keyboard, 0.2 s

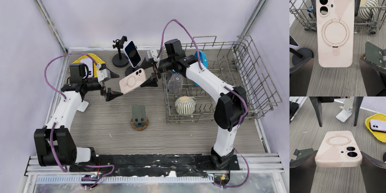R -27 711 511, -95 24 -18, -22 -16 96, 76. L -133 740 490, 93 22 28, 24 18 -95, 86. Camera 968, -1 87 50, 100 1 0

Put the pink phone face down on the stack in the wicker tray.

R> x41
